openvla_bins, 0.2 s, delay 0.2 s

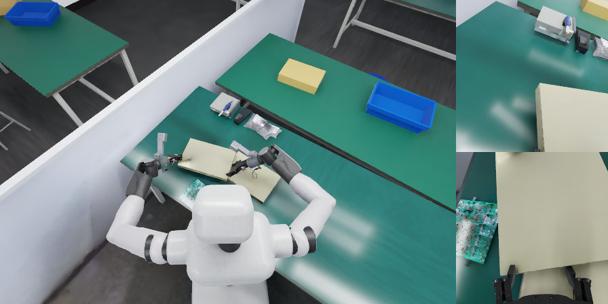R 18 97 1330, -66 32 68, 42 -59 69, 70. L -272 17 1388, 40 -21 89, 92 10 -39, 0. Camera 1256, 0 -53 -85

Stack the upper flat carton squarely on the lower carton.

136 132 126 128 130 131 255 137 129 127 128 130 130 0
